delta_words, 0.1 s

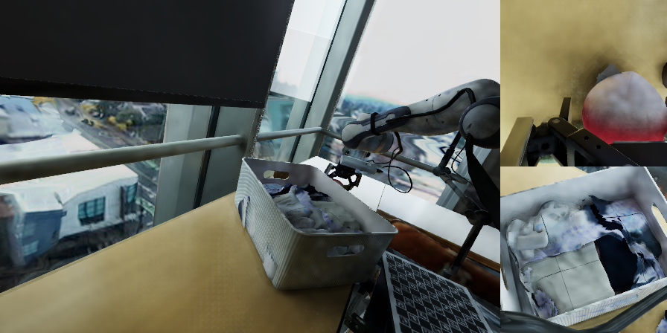R 489 371 965, -1 100 6, -99 -2 15, 88. Camera 408, 9 35 93, 97 -25 0

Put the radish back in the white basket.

R left 3 down 18 away 6 tipaway 1 cw 1 tipleft 1 close 1
